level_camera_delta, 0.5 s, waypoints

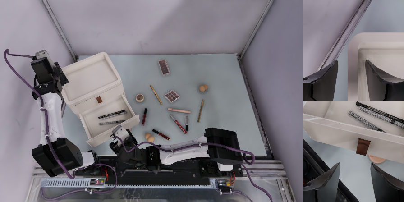R -167 807 276, -66 33 68, 71 -2 70, 49. L -462 679 529, -43 51 74, 87 0 50, 44. Camera 949, -2 86 51, 100 2 0

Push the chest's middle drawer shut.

R502518514510524511501 L500500500501500500500
